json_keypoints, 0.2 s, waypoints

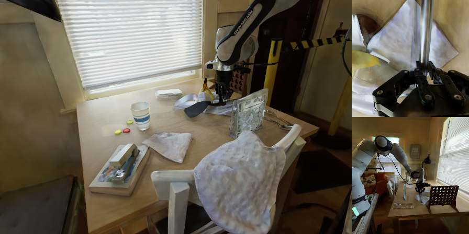R 624 -28 50, 1 -3 -100, -90 43 -2, 21. Camera 167 734 441, 64 -61 -47, -71 -70 -6
{"arm": {"points": [622.9, -24.8, 169.6, 642.6, -36.9, 50.2, 606.0, -19.4, 49.3]}}

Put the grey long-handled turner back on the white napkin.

{"arm": {"points": [632.6, -28.6, 150.1, 641.4, -33.6, 30.2, 623.6, -24.4, 30.1]}}
